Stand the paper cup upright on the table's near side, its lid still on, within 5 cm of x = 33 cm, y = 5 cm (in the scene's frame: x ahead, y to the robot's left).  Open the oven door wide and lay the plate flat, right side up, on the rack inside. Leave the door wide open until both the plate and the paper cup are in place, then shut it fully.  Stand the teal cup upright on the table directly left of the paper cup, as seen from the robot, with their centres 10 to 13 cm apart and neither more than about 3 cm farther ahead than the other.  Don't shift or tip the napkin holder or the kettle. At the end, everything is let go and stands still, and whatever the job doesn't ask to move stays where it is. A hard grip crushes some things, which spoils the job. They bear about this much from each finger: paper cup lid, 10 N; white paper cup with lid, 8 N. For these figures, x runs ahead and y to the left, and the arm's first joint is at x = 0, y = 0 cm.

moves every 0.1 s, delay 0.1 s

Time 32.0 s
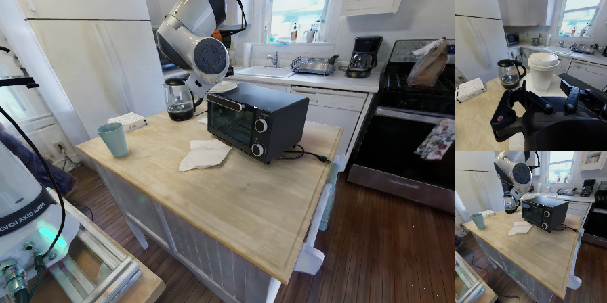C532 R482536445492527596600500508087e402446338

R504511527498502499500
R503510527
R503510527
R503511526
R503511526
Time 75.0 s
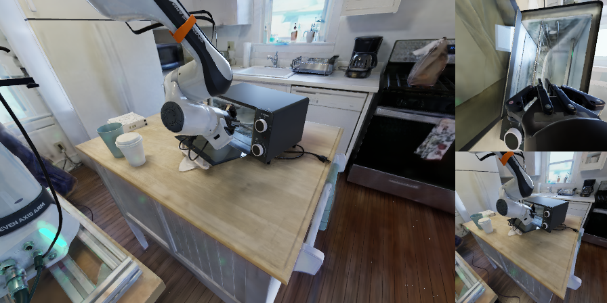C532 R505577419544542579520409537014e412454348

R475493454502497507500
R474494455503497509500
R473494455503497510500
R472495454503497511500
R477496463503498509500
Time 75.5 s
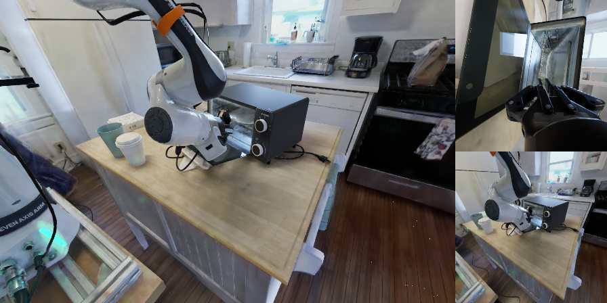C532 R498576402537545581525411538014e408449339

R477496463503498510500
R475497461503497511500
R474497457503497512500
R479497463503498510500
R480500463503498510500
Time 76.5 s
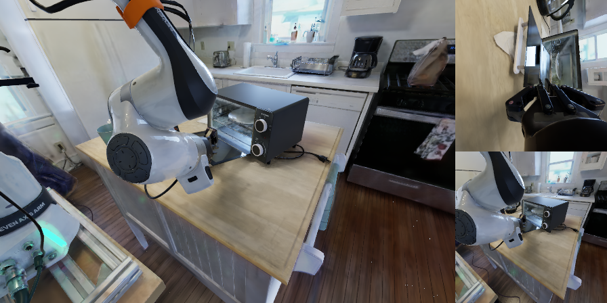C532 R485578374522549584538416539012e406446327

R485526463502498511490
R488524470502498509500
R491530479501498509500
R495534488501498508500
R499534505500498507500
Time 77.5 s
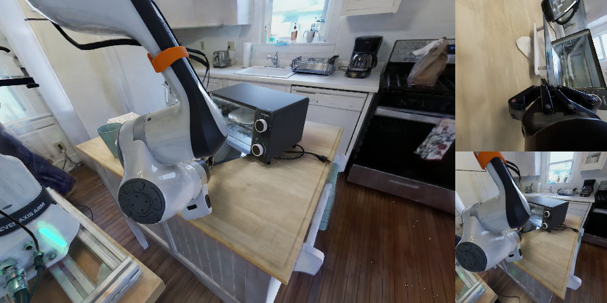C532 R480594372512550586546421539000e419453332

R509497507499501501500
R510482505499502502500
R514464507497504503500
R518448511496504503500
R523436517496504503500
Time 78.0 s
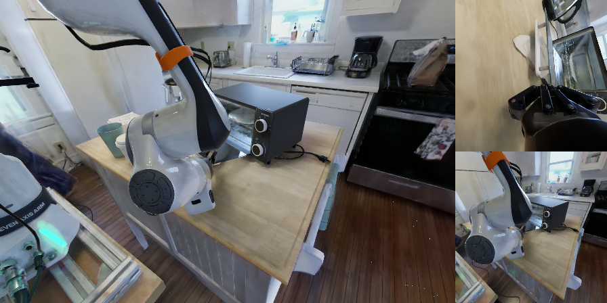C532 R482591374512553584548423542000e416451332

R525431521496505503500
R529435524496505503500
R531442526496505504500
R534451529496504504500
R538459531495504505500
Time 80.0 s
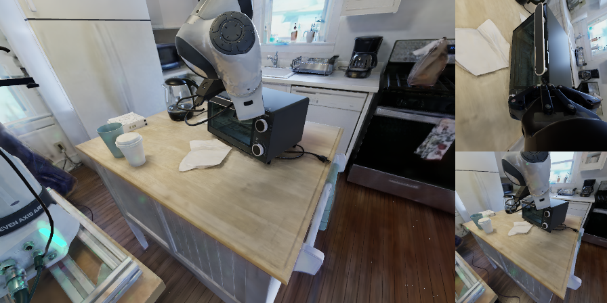C532 R515557402515564576555431547000e408448336

R506481476498502502540
R502470464499503502540
R497461456500503502540
R489457453501502503540
R484464459501501503540
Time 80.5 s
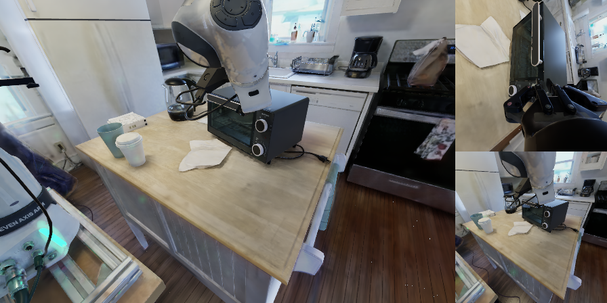C532 R518548391517565574555431548033e404446331

R483472466501500504540
R484485479501500504540
R487495489500500504535
R490502495500500504525
R492504497500500505515
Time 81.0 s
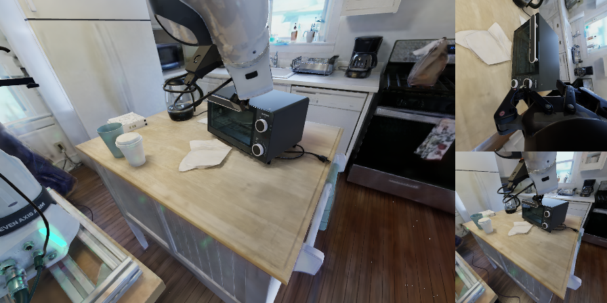C532 R515539383517564575554430547076e398443324

R493504498500501505506
R494503497500501504500
R496502497500501503500
R497501497
R498499498
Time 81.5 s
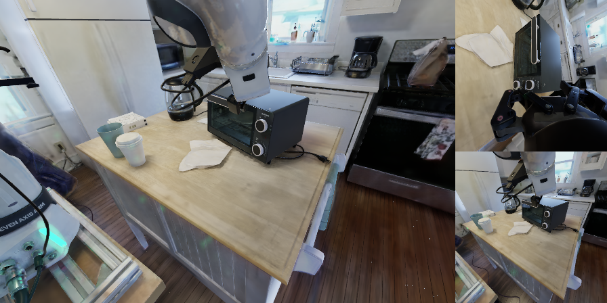C532 R514541383516565574557433547087e398443324

R499499499
hold
hold
hold
hold
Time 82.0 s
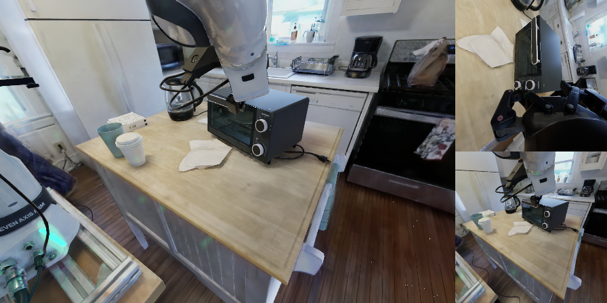C532 R513540383515565575557433547087e397443324

hold
hold
hold
hold
hold
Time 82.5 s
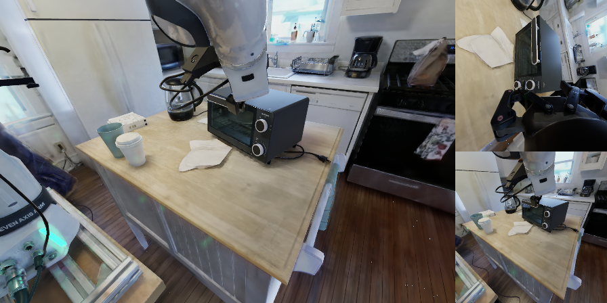C532 R513540383515565575557433547087e397443323

hold
hold
hold
hold
hold
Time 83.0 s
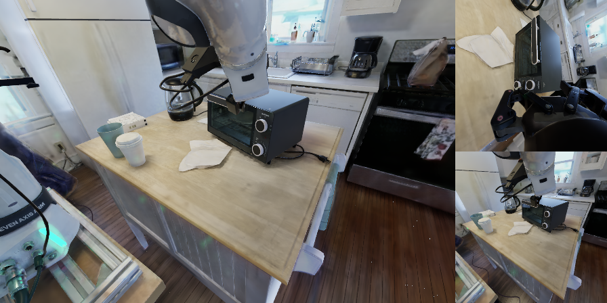C532 R513540383515565575557433547087e397443323

done
